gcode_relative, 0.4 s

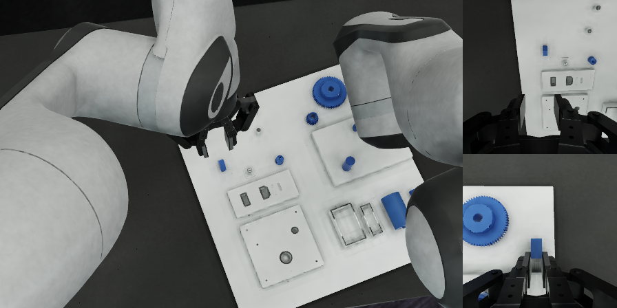R 532 -309 37, 37 7 -93, 18 -98 0, 11. L 452 -4 183, -21 -3 -98, 14 -99 0, 32. Camera 157 26 1007, 31 -6 -95, -18 -98 0

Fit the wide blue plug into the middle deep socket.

T1 G91 G1 X-1.4 Y6.0 Z37.9 A0.1 B0.1 C2.8 S0.5
T2 G91 G1 X13.7 Y-28.2 Z-9.7 A-2.2 B4.3 C11.6 S31.6
